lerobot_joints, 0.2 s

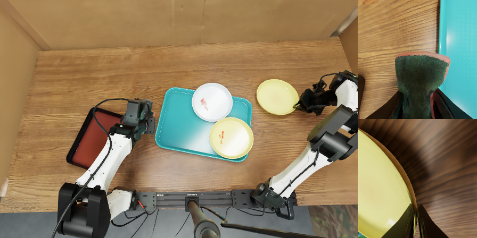R joints -37 131 106 -69 -20 2, 373 -465 44, 16 30 -94, -60 -72 -34, 3. L joints -12 80 44 -26 -2 -3, 315 186 86, 47 -8 -88, -17 -99 0, 31. Camera 35 26 891, 33 3 -94, -2 -100 -4
{"right_j1.pos": -37.4, "right_j2.pos": 131.5, "right_j3.pos": 105.8, "right_j4.pos": -69.3, "right_j5.pos": -20.1, "right_j6.pos": 1.9, "right_grip.pos": 4, "left_j1.pos": -12.1, "left_j2.pos": 79.5, "left_j3.pos": 43.7, "left_j4.pos": -25.8, "left_j5.pos": -1.9, "left_j6.pos": -3.3, "left_grip.pos": 33}

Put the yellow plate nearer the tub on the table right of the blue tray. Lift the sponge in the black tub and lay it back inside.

{"right_j1.pos": -37.8, "right_j2.pos": 133.3, "right_j3.pos": 104.0, "right_j4.pos": -64.6, "right_j5.pos": -21.1, "right_j6.pos": -0.2, "right_grip.pos": 0, "left_j1.pos": -12.1, "left_j2.pos": 79.5, "left_j3.pos": 43.7, "left_j4.pos": -25.8, "left_j5.pos": -1.9, "left_j6.pos": -3.3, "left_grip.pos": 30}
